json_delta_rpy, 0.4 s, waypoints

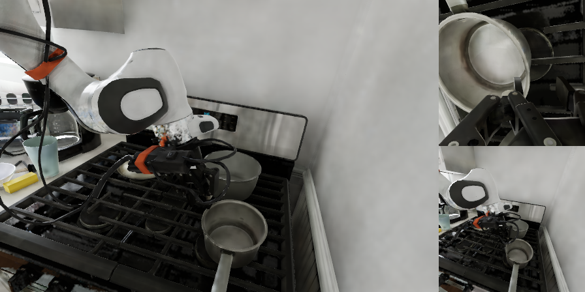R 488 -419 133, 9 -33 -94, 0 94 -33, 42. Camera 123 -601 486, 83 34 -43, 42 -90 11

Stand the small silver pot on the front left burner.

{"arm": {"position": {"x": 9.4, "y": -18.7, "z": -34.6}, "rotation": {"roll": -0.3, "pitch": -0.2, "yaw": -0.9}}}
